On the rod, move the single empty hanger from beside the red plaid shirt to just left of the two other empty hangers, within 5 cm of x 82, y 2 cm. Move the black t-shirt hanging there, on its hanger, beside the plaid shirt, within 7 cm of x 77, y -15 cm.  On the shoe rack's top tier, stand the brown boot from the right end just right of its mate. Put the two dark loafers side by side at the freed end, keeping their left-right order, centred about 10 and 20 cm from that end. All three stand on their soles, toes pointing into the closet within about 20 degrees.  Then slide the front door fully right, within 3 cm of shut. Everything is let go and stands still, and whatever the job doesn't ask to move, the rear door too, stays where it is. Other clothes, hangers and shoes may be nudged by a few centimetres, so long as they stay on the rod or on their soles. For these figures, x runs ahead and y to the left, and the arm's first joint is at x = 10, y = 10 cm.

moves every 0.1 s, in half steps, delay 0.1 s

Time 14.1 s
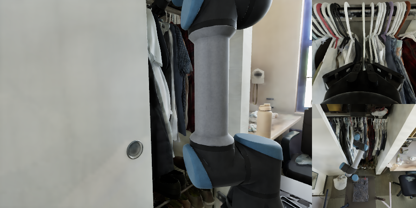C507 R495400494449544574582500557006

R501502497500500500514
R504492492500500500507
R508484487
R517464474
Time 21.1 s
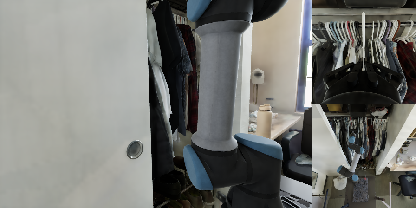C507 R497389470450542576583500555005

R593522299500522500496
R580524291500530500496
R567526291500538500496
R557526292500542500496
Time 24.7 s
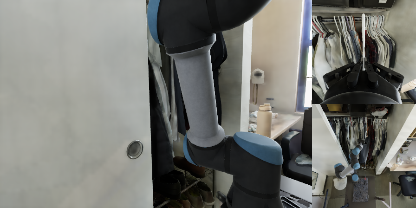C507 R549393465470542586594500533004

R458478721501456502496
R434482718501464502496
R422486694500474500496
R416488673500482500496
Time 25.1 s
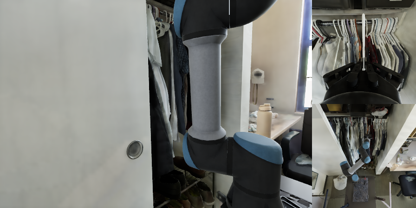C507 R545390491455542579587500549004

R426492634500488500496
R439494601500492500496
R459498565
R475500539
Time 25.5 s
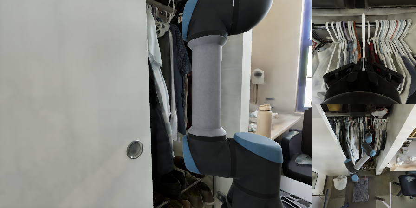C507 R537389505452542577585500553004

R486502523
R493502513
R497502509
R498502507
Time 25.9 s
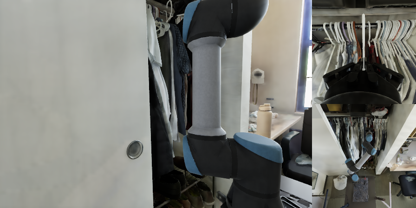C507 R535389508451542576584500554004

hold
hold
hold
hold
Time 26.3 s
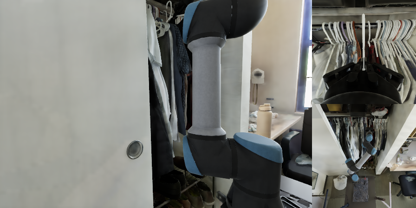C507 R535389509451542576584500554004

hold
R494500506
R486500517
R470502539
R455504558
R451506565
R449506566
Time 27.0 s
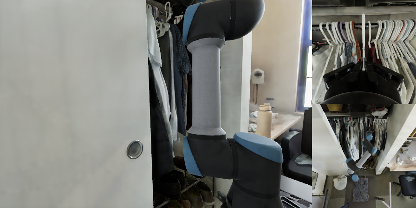C507 R531389514451542576584500554004

R454506560
R457506557
R464512547
R470520539
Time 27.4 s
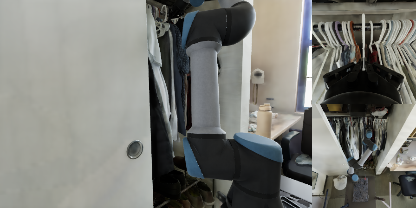C507 R526390520451542576584500554004

R479526527
R486530517
R493526511
R497518503
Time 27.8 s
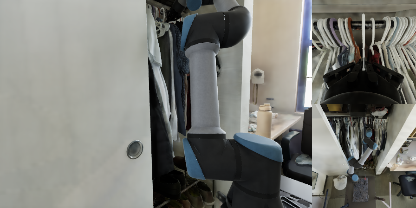C507 R524392524451542576584500554004

R497510499500500500515
R499506498500500500515
R499504498500500500515
R499504498498500501515
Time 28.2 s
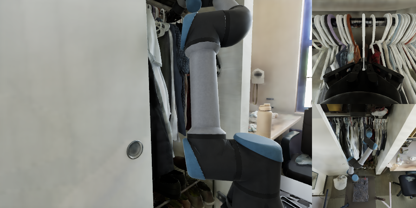C507 R523394525451542577584500554013

R499504498498500501507
hold
hold
hold
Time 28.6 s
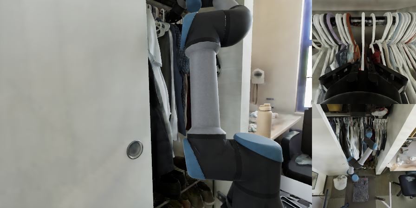C507 R523394525451542576584500554019

hold
hold
hold
hold
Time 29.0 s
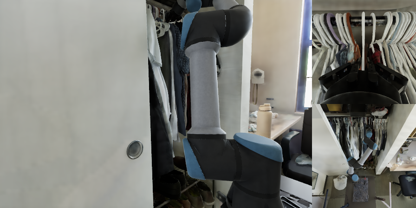C507 R523394524451542576584500554019

hold
hold
hold
hold
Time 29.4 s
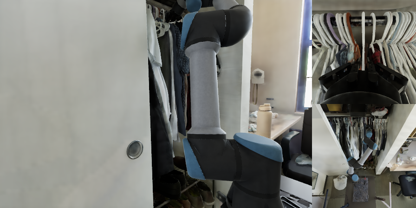C507 R523395524451542576584500554019

hold
hold
hold
hold
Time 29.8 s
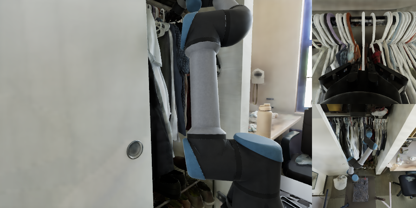C507 R523394524451542576584500554019

R506492492
R510486486
R525468465
R540452448
R558446423499502498500
R571448405497502497500
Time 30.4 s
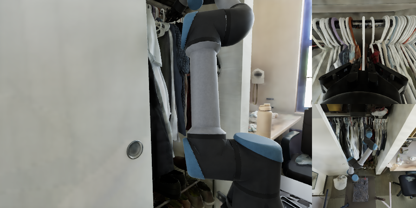C507 R526391520451542576584500554019

R589460376494504495500
R603474353492504494500
R613498339487506493500
R617520332485506492500
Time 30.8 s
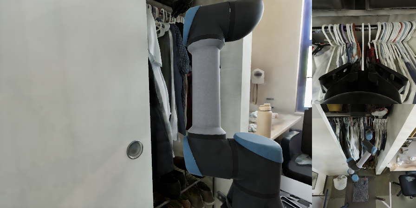C507 R535386508452544576585500553019

R616556340482506489500
R613586352479506488500
R604626371475506487509
R599658388472506486509
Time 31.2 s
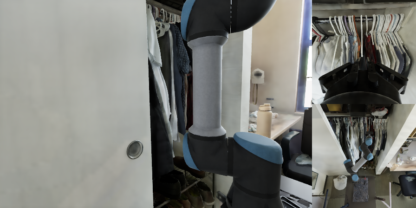C507 R551392487457553573586500551019

R593686402472506486515
R590706413470504484515
R587720429472504486512
R585730442475504487510
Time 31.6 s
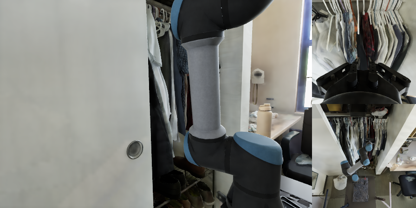C507 R562414475462563567587500549033

R580736461480504489505
R576740474483504493500
R569742493487504493500
R565742507491502497500
